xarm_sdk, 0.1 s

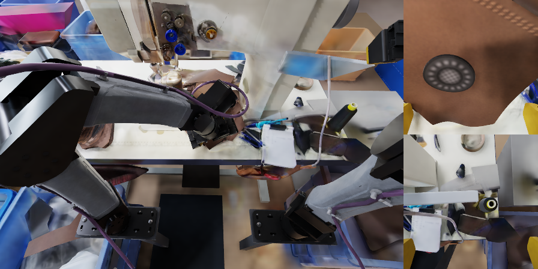R 274 -394 314, 50 0 -87, -1 -100 0, 93. L 259 -30 46, 38 -25 -89, 21 -91 35, 91. Camera -84 -1 553, 56 2 -83, 3 -100 -1
right.set_servo_cartesian([274.2, -393.6, 313.6, -179.7, -30.0, -0.6])
right.set_gripper_position(850)
left.set_servo_cartesian([258.8, -30.0, 45.5, 158.6, -17.0, 19.7])
left.set_gripper_position(833)

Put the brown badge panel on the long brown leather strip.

right.set_servo_cartesian([274.1, -393.5, 313.7, -179.7, -30.0, -0.6])
left.set_servo_cartesian([248.2, -24.1, 43.4, 160.2, -15.3, 18.7])
left.set_gripper_position(838)
